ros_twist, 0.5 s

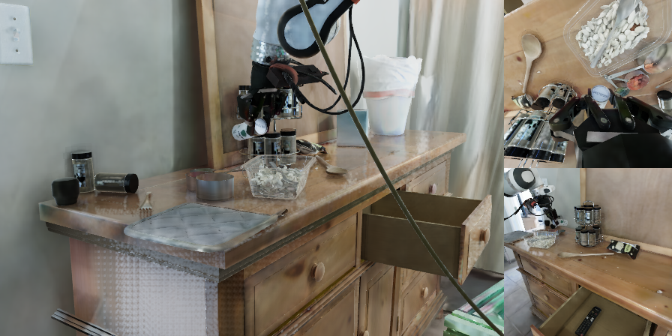R 631 126 422, 32 -9 -94, 3 100 -8, 41. Camera -231 906 547, 74 -65 -19, -66 -75 0

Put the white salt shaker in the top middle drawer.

twist: {linear: {x: -0.107, y: -0.269, z: -0.026}, angular: {x: 0.06, y: 0.01, z: 0.13}}
gripper: {position: 0.001}
